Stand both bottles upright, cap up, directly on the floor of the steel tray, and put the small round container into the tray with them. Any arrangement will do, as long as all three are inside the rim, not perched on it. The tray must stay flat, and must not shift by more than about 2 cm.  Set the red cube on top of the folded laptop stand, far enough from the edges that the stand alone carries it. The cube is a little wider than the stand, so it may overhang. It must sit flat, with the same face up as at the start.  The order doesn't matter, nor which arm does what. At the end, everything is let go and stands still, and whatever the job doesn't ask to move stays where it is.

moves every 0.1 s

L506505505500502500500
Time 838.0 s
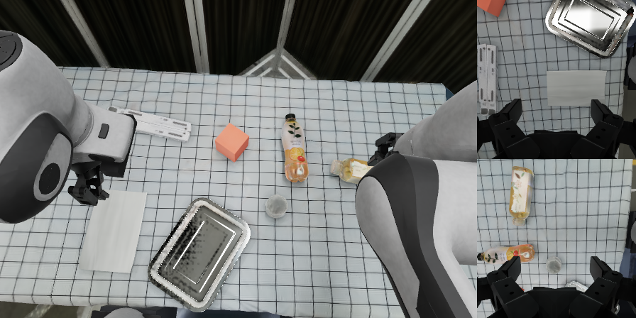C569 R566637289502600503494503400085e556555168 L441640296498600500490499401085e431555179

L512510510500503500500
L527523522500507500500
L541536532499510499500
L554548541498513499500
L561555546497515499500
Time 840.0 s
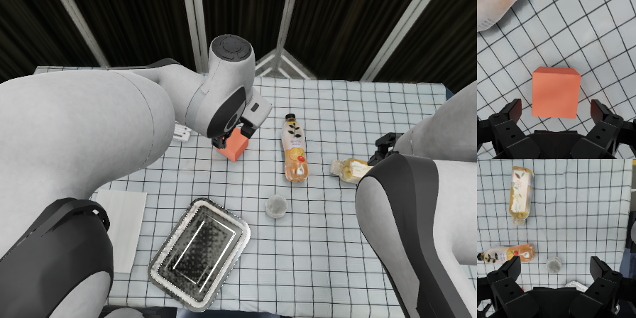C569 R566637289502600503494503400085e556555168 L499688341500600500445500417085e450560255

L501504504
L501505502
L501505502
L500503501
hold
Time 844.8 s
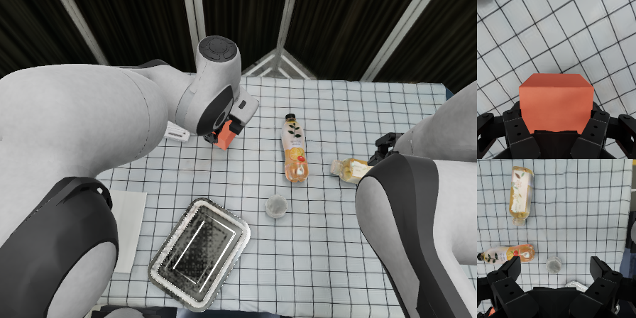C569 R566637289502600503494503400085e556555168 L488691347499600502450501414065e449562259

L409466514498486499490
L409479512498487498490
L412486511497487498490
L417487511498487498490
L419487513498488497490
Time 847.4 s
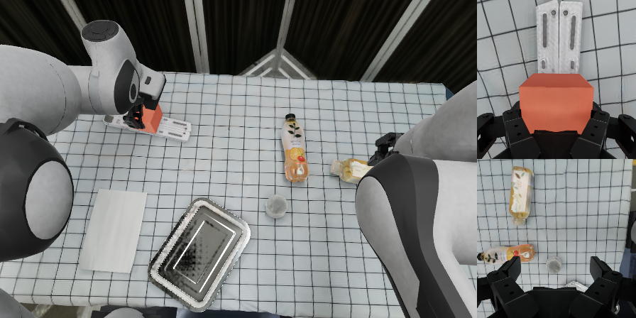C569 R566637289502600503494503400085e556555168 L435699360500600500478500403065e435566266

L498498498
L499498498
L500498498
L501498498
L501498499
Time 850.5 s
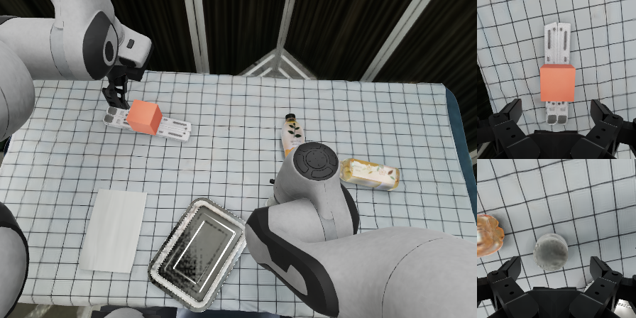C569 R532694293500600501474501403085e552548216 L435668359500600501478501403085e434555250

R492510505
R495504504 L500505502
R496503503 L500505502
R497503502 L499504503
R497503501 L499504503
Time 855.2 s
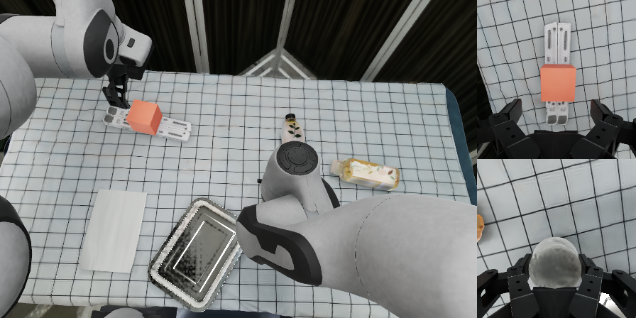C569 R523700293499600496473496404056e551550227 L435668360500600500478500403085e434556251

R433466467505500499490
R428479461504502499490
R427488460504503499490
R427492462503504499490
R426493465503504500490
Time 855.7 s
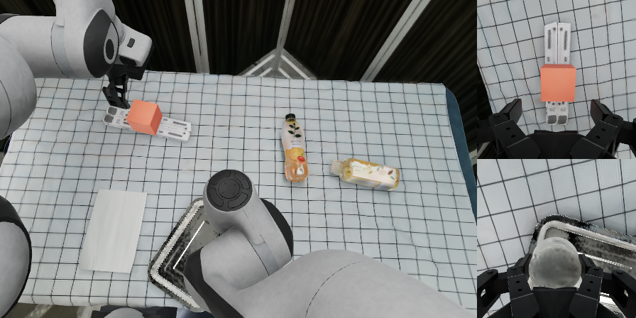C569 R496694277500600498475498403056e546549217 L435668360500600500478500403085e434556251

R424494469503504500490
R436498478502503500490
R448502484502503500490
R468514494501504500490
R481525501501504500490
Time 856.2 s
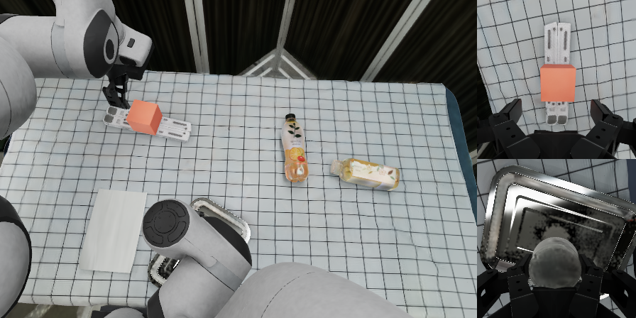C569 R477695268501600499474500403056e542550221 L435669360500600500478500403085e434556251

R489531504501503501490
R490534506501503502490
R490530506501503503490
R489524505501503503490
R489517505502503503490
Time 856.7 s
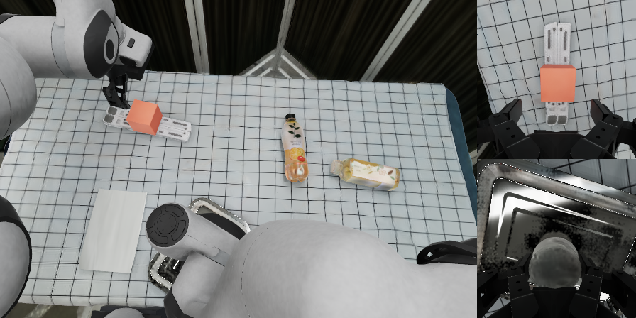C569 R477706268502600498473498404056e539554233 L435669360500600500477500403085e434556251

R489512506503502503490
R489506506503502503490
R490502506503502503490
R490500506503502503490
R491499506503502503490
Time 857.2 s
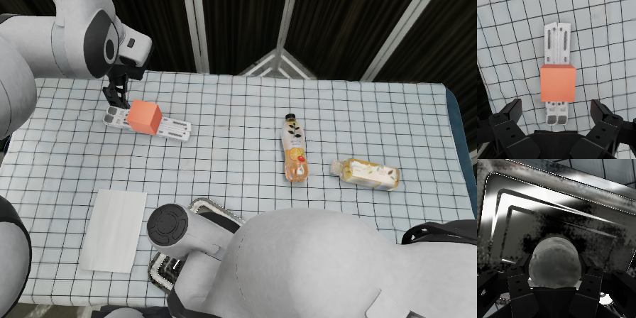C569 R476708268502600497473498404056e537556236 L435669360500600500477500403085e434556251

R491499506503502503490
R492499506503502503490
R493499505503502503490
R496500503
R498500501
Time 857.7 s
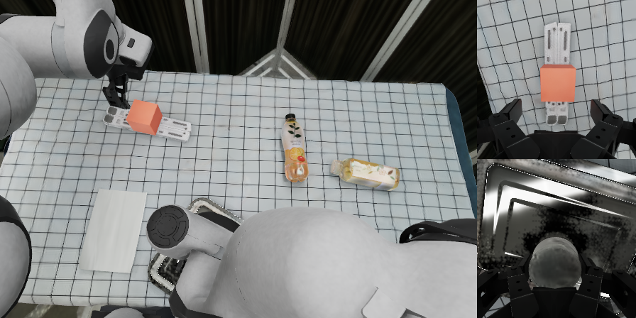C569 R474708269500600500471500404056e537556237 L435669360500600500477500403085e434556251

hold
hold
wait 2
R501502500
R501504500
R501504500500500500529
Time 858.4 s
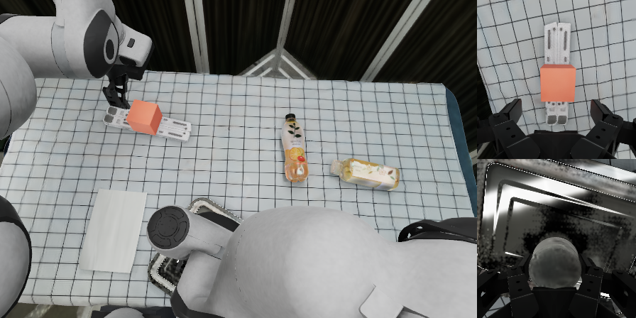C569 R474708269499600500471500404056e537557237 L435669360500600500478500403085e434556251

R500503499500500500529
R500502499500500500529
R500500499500500500522
R500490499500500500514
R500480500500500500505
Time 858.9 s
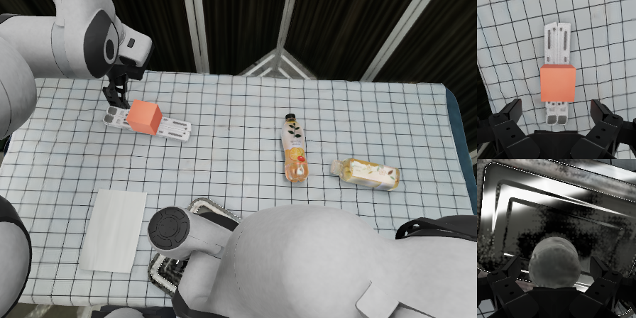C569 R474709269499600500471500404085e537556236 L435669360500600500478500403085e434556251

R500457500499501499500
R503436500500502498500
R524432519500509495500
R544436537500516493500
R563454553499522492500
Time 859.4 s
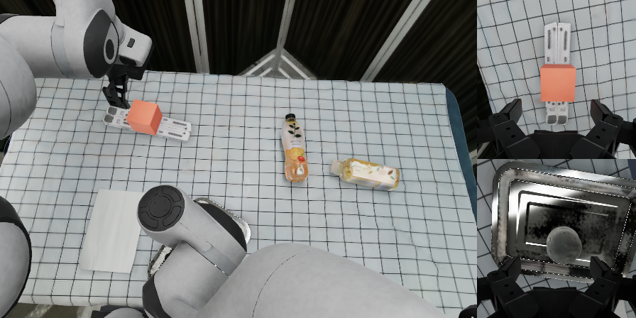C569 R476691275501600500458500409085e542550223 L435668360500600500478500403085e434556251

R571470561497525492500
R573484564494527493500
R570491563492529493500
R567495563491531494500
R563498564491531494500
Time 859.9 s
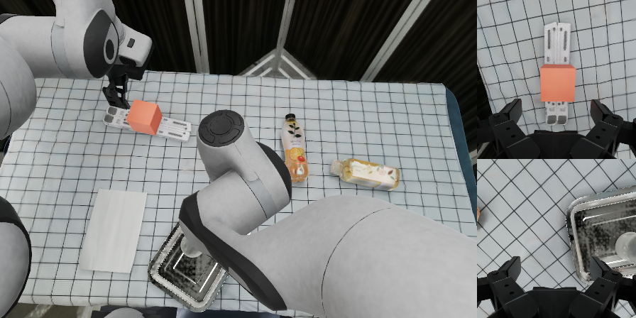C569 R504684300508600494428502430085e548550224 L435669360500600500478500403085e434556251

R560501565490532495500
R558503565490532495500
R557505566489533496500
R556506567489533497500
R555509568489532498500
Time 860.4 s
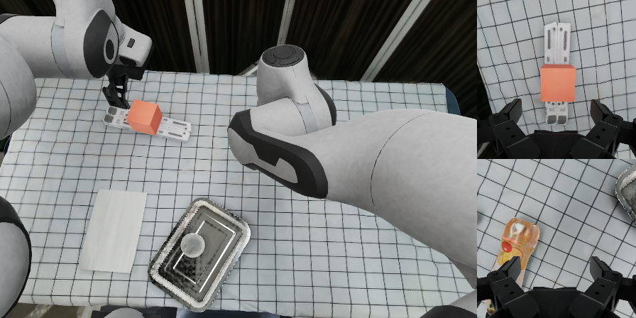C569 R529684324508598482406501466085e554555241 L435668360500600500478500403085e434556251

R554512568489531498500
R543513557490526499500
R532513547491520500500
R514508529493512501500
R501502515495507502500
